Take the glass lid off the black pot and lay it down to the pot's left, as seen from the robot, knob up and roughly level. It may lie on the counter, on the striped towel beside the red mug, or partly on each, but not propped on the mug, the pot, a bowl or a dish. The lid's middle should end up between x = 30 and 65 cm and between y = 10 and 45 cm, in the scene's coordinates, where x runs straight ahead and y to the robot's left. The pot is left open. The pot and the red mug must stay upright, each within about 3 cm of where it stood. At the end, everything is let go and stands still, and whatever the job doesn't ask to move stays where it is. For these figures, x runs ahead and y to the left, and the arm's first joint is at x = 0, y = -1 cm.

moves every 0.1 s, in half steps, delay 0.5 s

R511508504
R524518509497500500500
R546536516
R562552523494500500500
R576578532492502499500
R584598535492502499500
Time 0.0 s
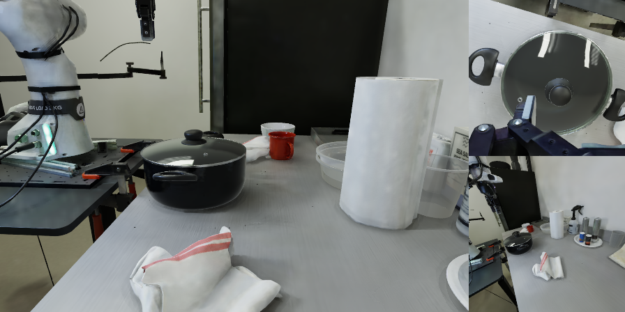C517 R454488416497599510481490598089e343399444

R577616534492502499500
R569628530493502501500
R551622522493502501500
R536614517494502500500
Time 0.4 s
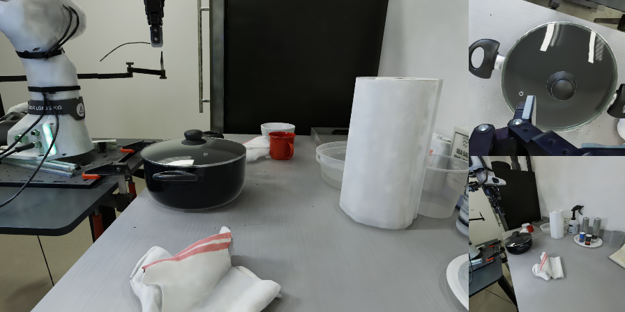C517 R461494418499600507480493598089e350396442

R522588510
R514568507497504500500
R507538505
R505518506
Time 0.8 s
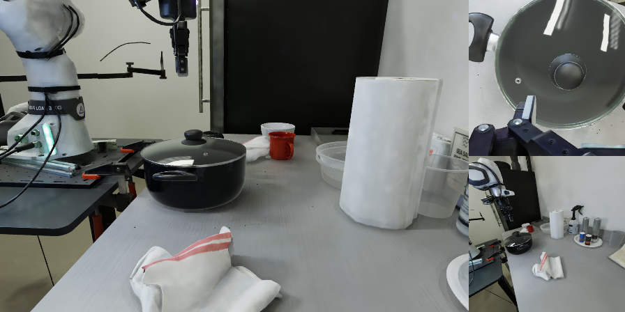C517 R471511422500600502480498598089e366390440

R505506506
R505500506
R505500506
R502500506
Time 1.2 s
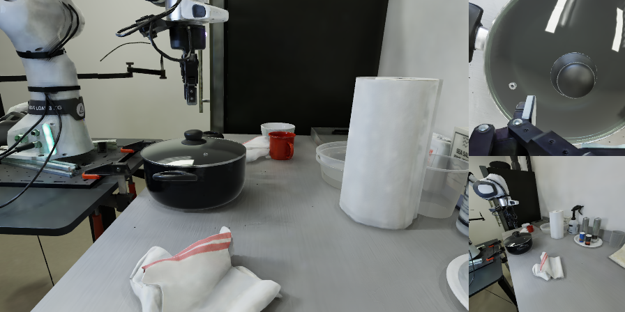C517 R474523423499600501481499598089e379388439

R500500506
hold
hold
hold
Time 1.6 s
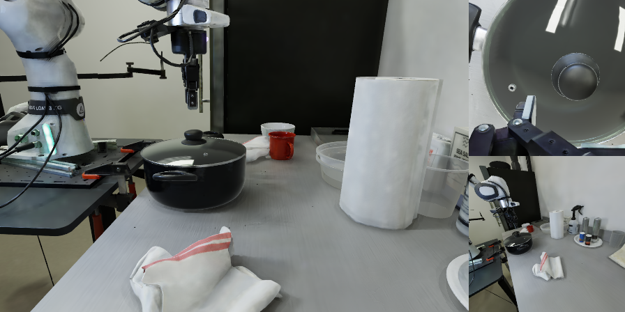C517 R474523423499600500481500598089e381388439

hold
hold
hold
R500514500
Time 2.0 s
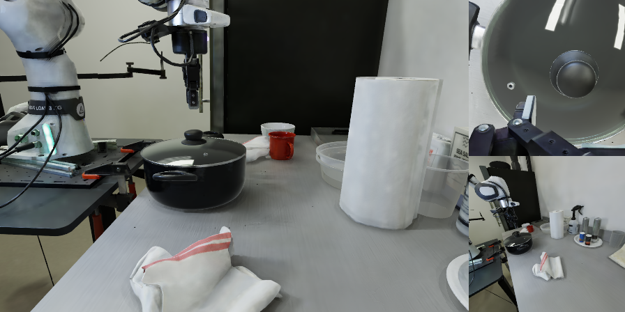C517 R474523423500600500482500598089e381388439

R501528502
R501548502
R502560499
R503560497
R505556496
R505546496
R505540496
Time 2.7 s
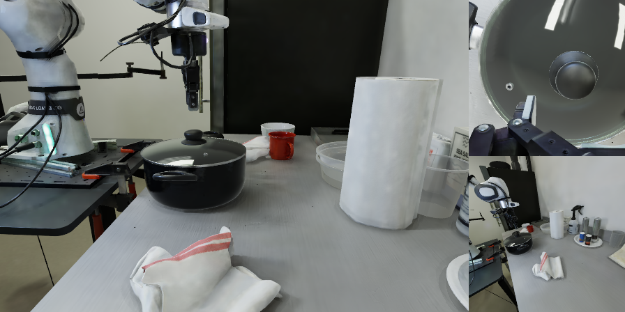C517 R474525424501600500482500598089e383388439

R503532495
R503528495
R503526495
R503526495
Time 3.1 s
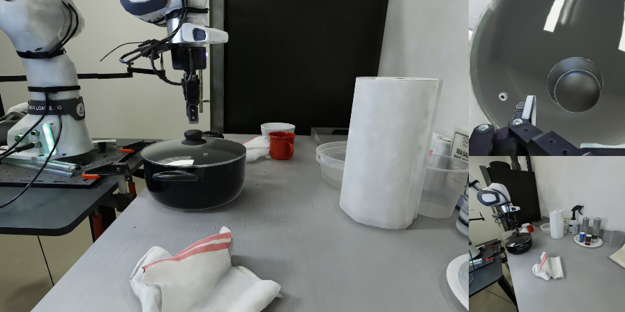C517 R474534424501600500482500598089e390388439

R502526493
R502520493
R502514493
R502510493
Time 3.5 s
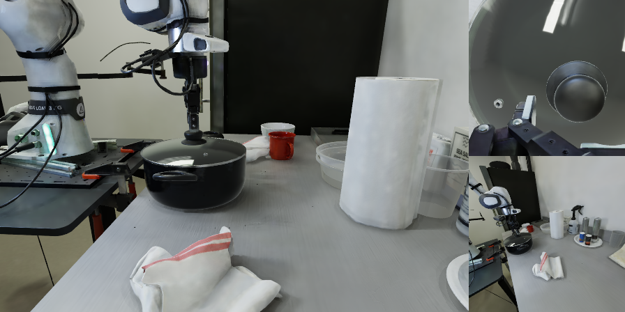C517 R474537424500600500482500598089e395388438

R503506492
R503506492500496500460
R503506492500496500460
R503504495498498501460
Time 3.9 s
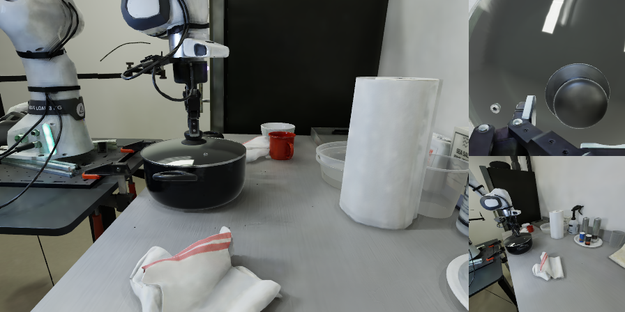C517 R474539424500600500483500599089e397389438

R503502497500498503460
R504500499500500500460
R502500499500500500460
R500500500501500502460
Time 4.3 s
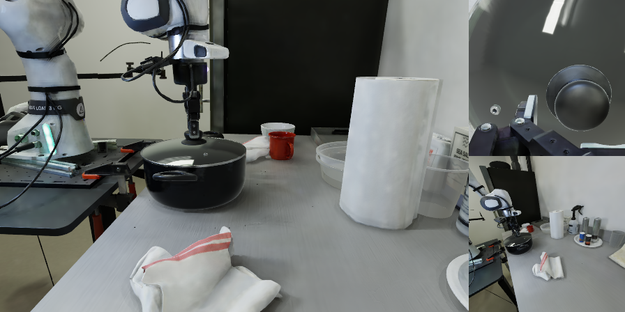C517 R474539424500600500482500598076e398389438

R498500501501500502460
R498500501501500502460
R498500501498500501460
hold
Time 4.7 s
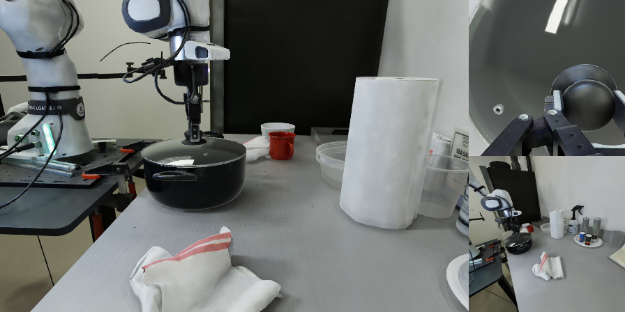C517 R475540423500600500481500598046e399389438

hold
hold
hold
hold
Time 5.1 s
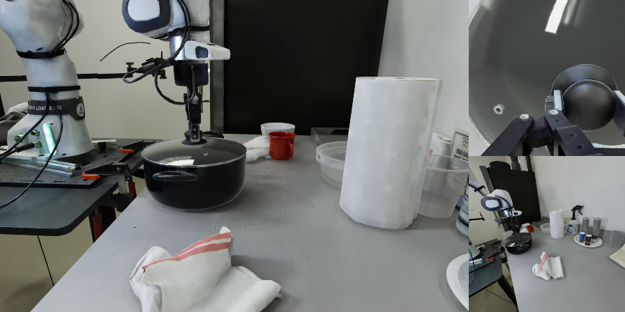C517 R475540423500600500481500598046e399389438

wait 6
R498492501
R500482500
R501474502
R503466500
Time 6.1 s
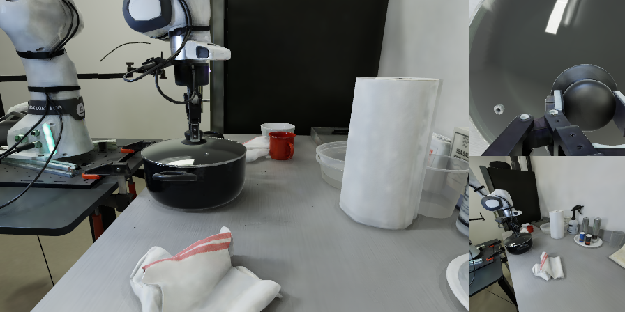C517 R475540423500600499481501598046e399389438

R504446499
R507428499
R506406513
R507388529502500493490
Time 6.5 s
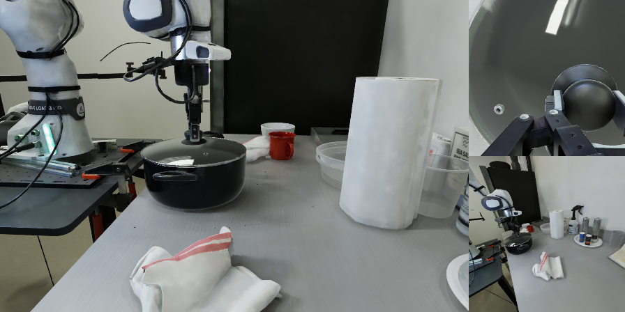C517 R475540423499600499481501598046e398389438

R505394570503500492490
R504408605502500490490
R505432639503500492490
R501454659503502492490
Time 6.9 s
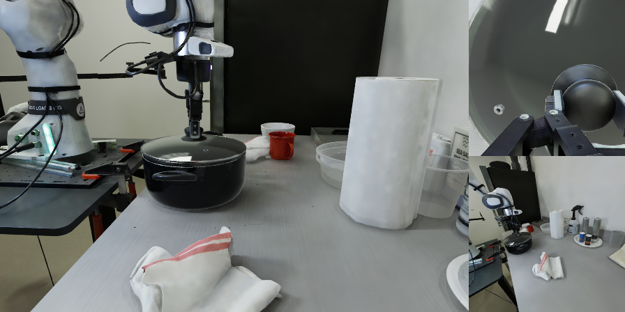C517 R475534425496600499481500598046e393388439

R500470667505502493490
R502476666506502495490
R505478663506502495490
R510480661507504496490
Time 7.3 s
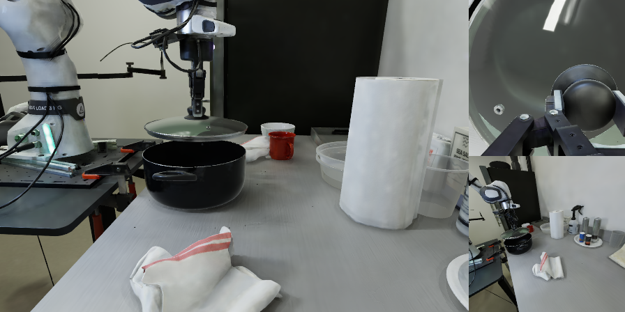C517 R476525436497600497480502598046e385388441

R519482661507504496490
R523484663509504498490
R526486666507504499490
R527488668507504499490
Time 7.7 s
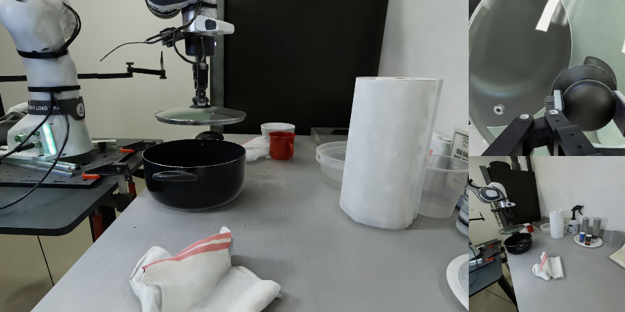C517 R475523462498600497480503598046e384388444

R527490670508504501490
R527492670507502502490
R527504668507502502490
R528514666
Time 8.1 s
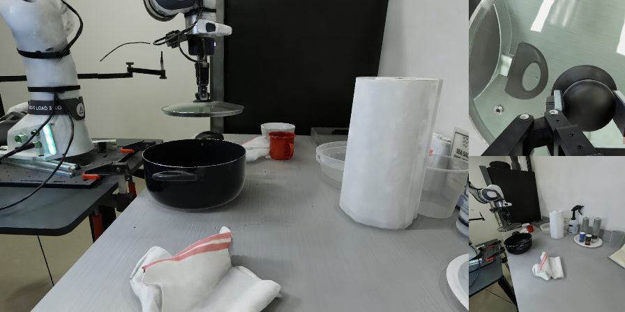C517 R475523485500600497480503598046e388388448

R531536657
R532554652
R532574631
R532588616
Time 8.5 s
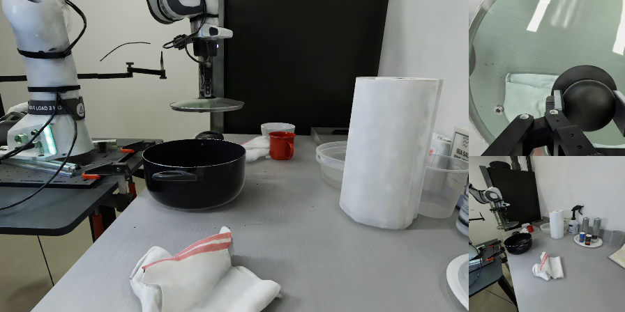C517 R476523513500600499480501598046e400390455

R532590586
R532584565
R534564542
R534546526
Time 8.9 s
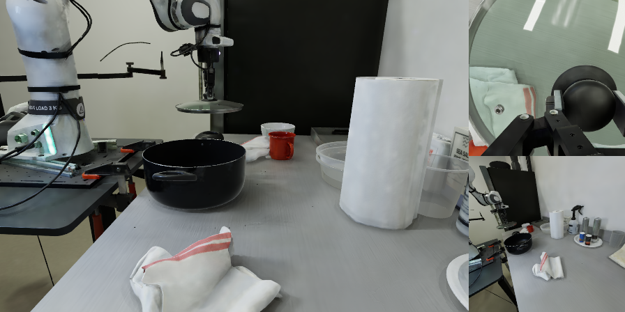C517 R477530532499600498480502598046e412395463

R531520518503502495490
R528500510503502495490
R526488509503500495490
R525482505505500493490
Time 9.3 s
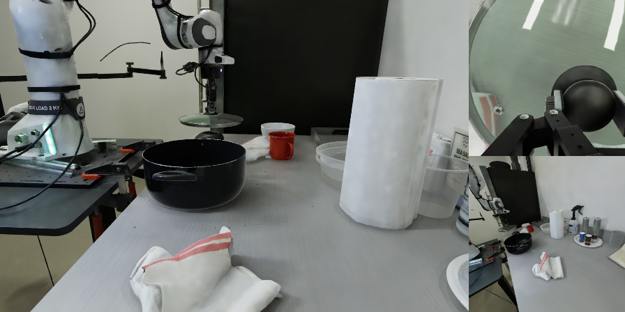C517 R477545543497600498481501598046e425403471

R524482503503500495490
R521482500503500495490
R518484500
R510486499
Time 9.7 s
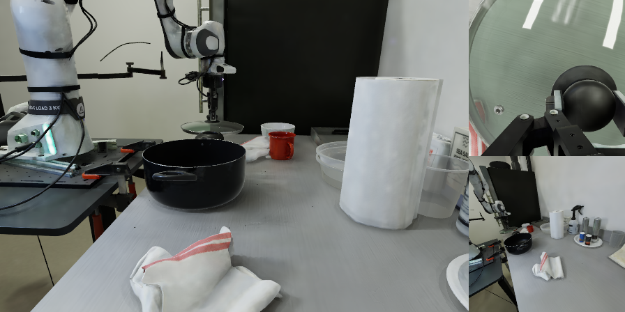C517 R478550544497600498481501598046e429407474

R503488497
R499490496
R496494495
R495496494
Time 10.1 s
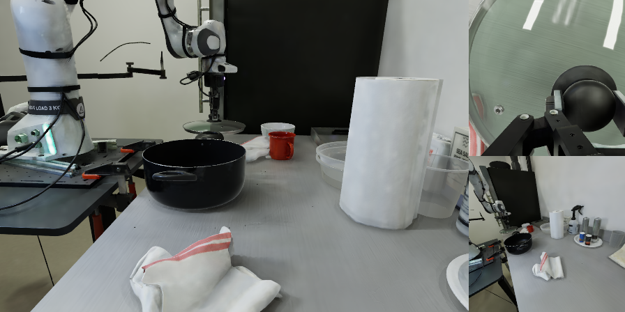C517 R481549545499600499482500598046e429407474

R492500494
R492500494
R495500497
hold
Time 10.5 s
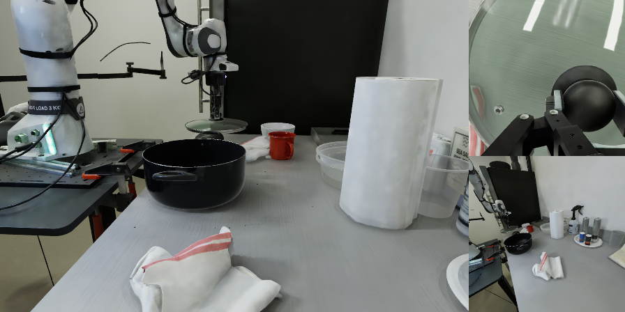C517 R482548546500600500481500598046e428406474

hold
hold
hold
hold
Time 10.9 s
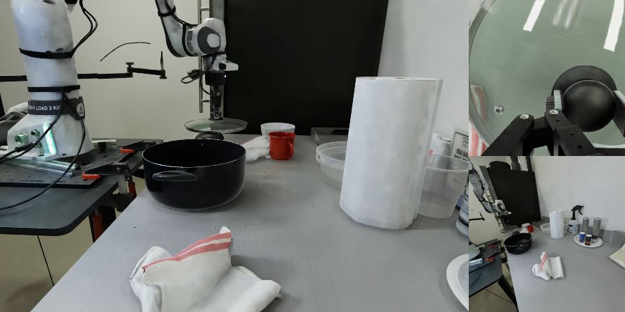C517 R481548545500600499481501598046e428406474

R500516503
R500532503
R501550504
R501564507
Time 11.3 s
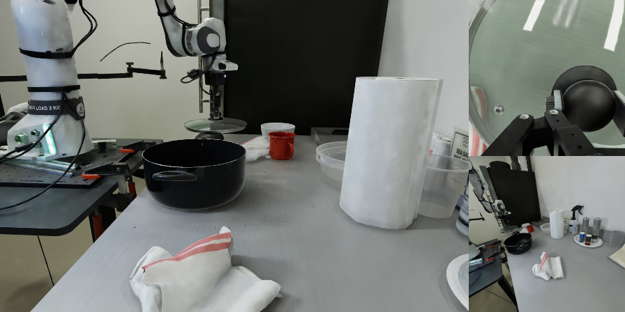C517 R481548545500600500481500598046e428406474

R502570509
R505566509
R508558509
R511548512
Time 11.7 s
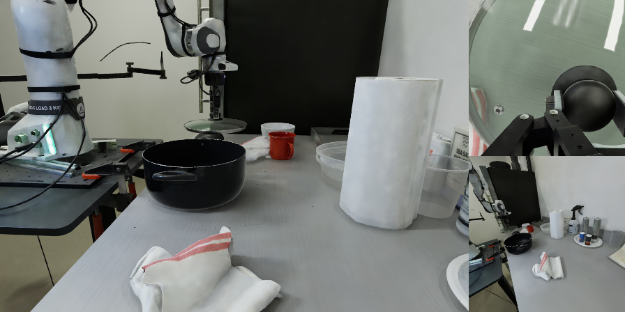C517 R480549544499600500481500598046e428406474

R513542512
R513536515
R512536514
R512538514
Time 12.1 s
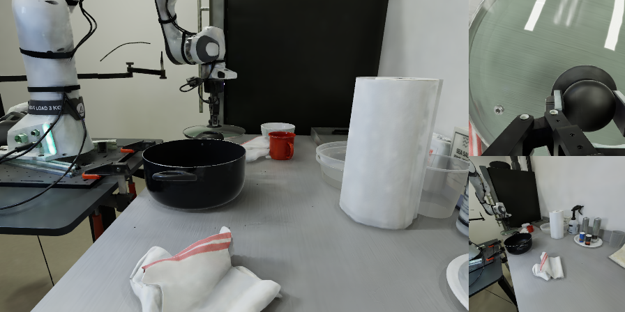C517 R479556544498600500482499598046e431409476

R511536512
R511532512
R511526512
R511522512
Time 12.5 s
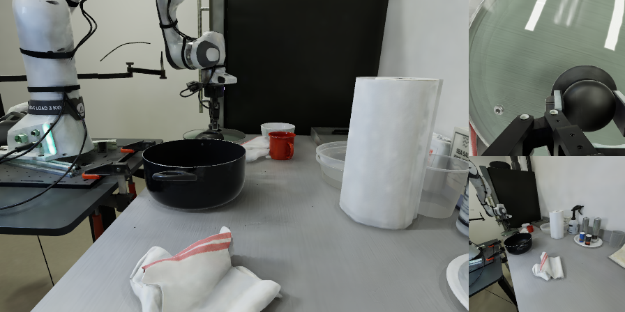C517 R479560544498600500481499598046e432411478

R511520512
R509518511
R507516508
R504510505
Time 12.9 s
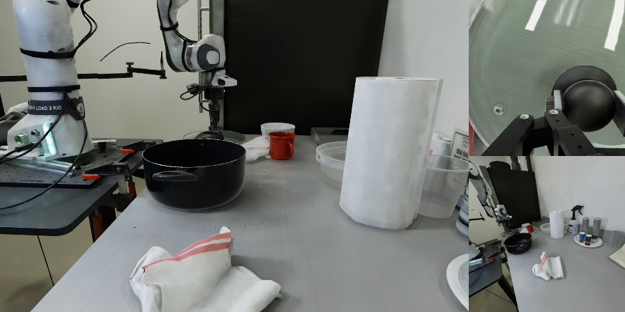C517 R479561544498600500481499598046e433412479

hold
hold
hold
hold
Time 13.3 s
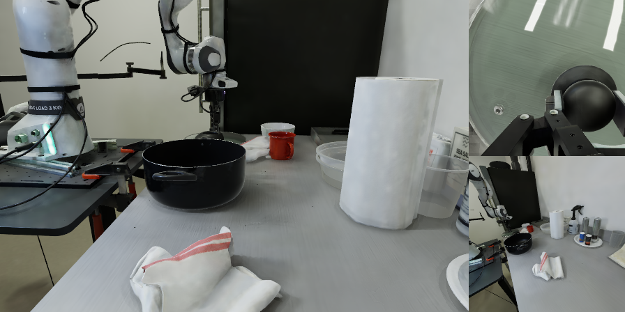C517 R480563545499600500481500598046e434414480

R499502498500500500540
R499502498500500500540
R499502498500500500540
R496502495500500500536
R495504494498500501526
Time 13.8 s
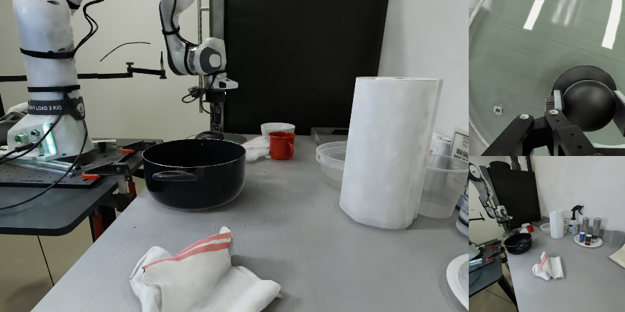C517 R481564545500600500481500598046e435415480

R495504494498500501517
R495504494498500501508
R496502495
R496500495
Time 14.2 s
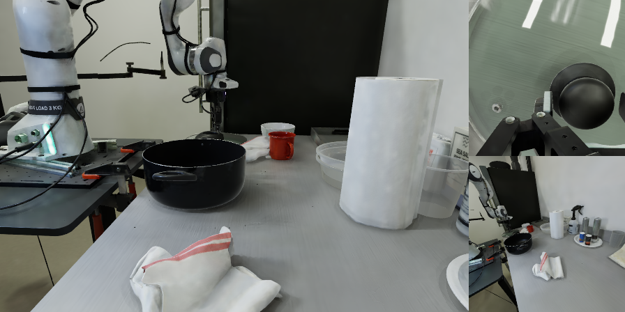C517 R481563546500600500481500598076e435415480

R497500497
R497498497
R497498497
hold
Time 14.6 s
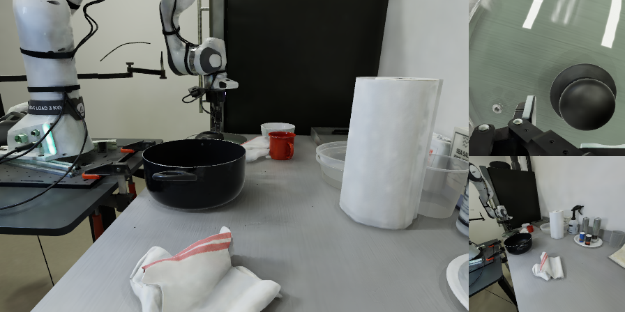C517 R481564546500600500481500598088e435415480

hold
R499478498
R499460498
R499424498
R496392498
R493366498
R488354495
R486364491
R485380486
R485422486
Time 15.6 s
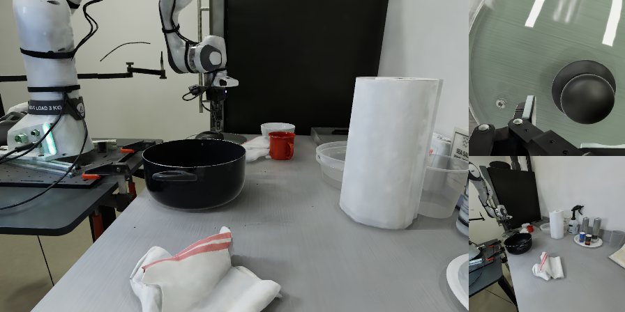C517 R482556546501600499482501598088e431410478

R484456488
R485482492502498506500
R486494493502498506500
R489494496504498505500
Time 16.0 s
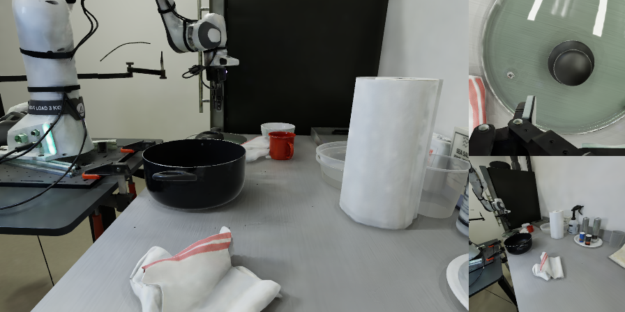C517 R483538547502600498482502598088e424403473

R490492498504498505500
R493492498
R496492498
R497494500
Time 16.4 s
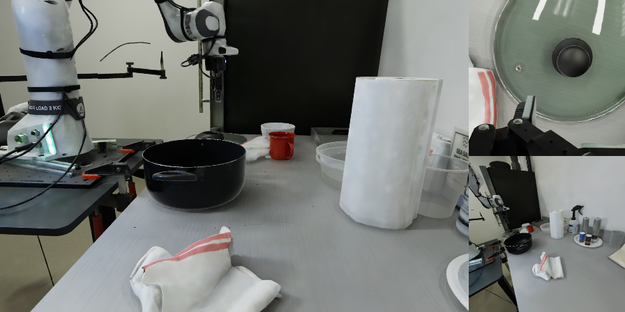C517 R482535545502600498482502598088e421401471

R497496500
hold
hold
hold
